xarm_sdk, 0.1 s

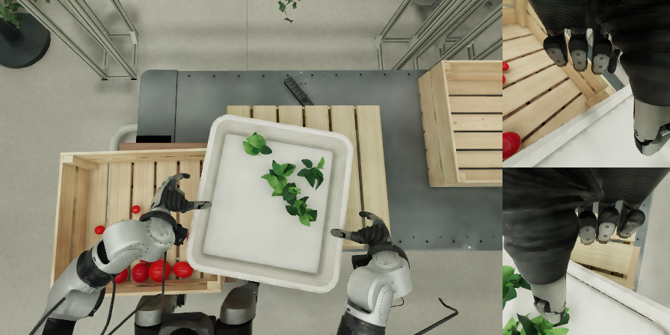R 272 -407 416, 28 57 -77, 39 -80 -45, 77, tips 2 44 140, -1 145 141, -14 81 89, -26 80 83, -44 85 83. L 354 -72 408, 15 -71 -69, 73 55 -41, 77, tips -11 46 140, -10 143 139, 6 83 88, 19 85 82, 36 92 81. Camera 306 -191 1027, 17 -1 -99, -2 -100 1
right.set_servo_cartesian([271.6, -407.1, 415.6, -149.6, -26.3, 11.0])
right.set_gripper_position(815)
right.move_thumb(1.5, 44.2, 139.8)
right.move_index(-0.7, 144.9, 141.3)
right.move_middle(-13.8, 81.2, 88.7)
right.move_ring(-25.9, 80.2, 82.9)
right.move_little(-43.7, 84.7, 82.9)
left.set_servo_cartesian([354.2, -71.9, 407.7, -149.4, 36.5, 146.7])
left.set_gripper_position(808)
left.move_thumb(-10.9, 45.6, 140.4)
left.move_index(-9.6, 143.4, 139.3)
left.move_middle(6.0, 83.1, 88.0)
left.move_ring(19.2, 85.5, 82.3)
left.move_little(36.0, 91.6, 80.7)

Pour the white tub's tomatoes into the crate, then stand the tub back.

right.set_servo_cartesian([273.4, -416.2, 453.1, -148.8, -32.2, 10.6])
right.set_gripper_position(850)
right.move_thumb(1.4, 44.5, 139.8)
right.move_index(-0.8, 144.5, 141.4)
left.set_servo_cartesian([356.4, -62.3, 450.2, -149.0, 43.6, 146.6])
left.set_gripper_position(835)
left.move_thumb(-10.8, 45.8, 140.4)
left.move_index(-9.5, 143.2, 139.4)
